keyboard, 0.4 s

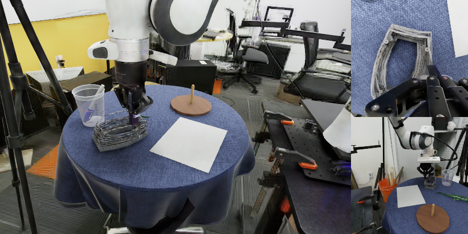R -96 303 475, 0 100 0, 75 0 -66, 2. Camera 378, 3 52 86, 100 -6 0

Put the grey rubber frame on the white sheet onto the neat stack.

> f12 x2
